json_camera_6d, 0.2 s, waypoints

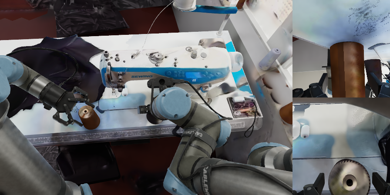R 41 46 763, -7 9 99, 100 -6 7, 88. L -220 70 747, 81 55 23, 42 -80 42, 78. Camera 764, 4 -46 -89
{"right": {"position": [0.041, 0.046, 0.763], "rotation": [-0.062, -0.994, 0.089, 0.996, -0.055, 0.075], "gripper": 0.088}, "left": {"position": [-0.220, 0.070, 0.747], "rotation": [-0.416, 0.245, 0.876, 0.421, -0.802, 0.424], "gripper": 0.078}}

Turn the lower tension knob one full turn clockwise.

{"right": {"position": [0.049, 0.035, 0.739], "rotation": [-0.061, -0.994, 0.090, 0.996, -0.055, 0.071], "gripper": 0.088}, "left": {"position": [-0.222, 0.067, 0.742], "rotation": [-0.415, 0.244, 0.877, 0.426, -0.800, 0.423], "gripper": 0.077}}
